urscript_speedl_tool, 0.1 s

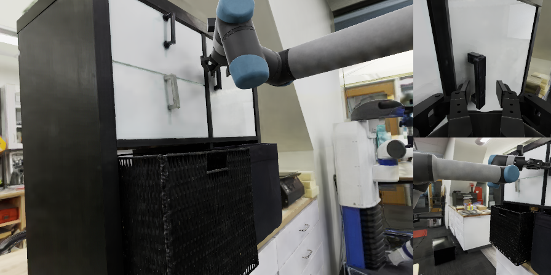R 63 -233 784, -7 18 98, 100 0 7, 37. Camera 370, 0 -4 100, 100 7 0

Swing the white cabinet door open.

speedl(in_tool([-0.008, 0.065, -0.034, 0.19, -0.07, -0.03]), a=5)
rq_move(145)
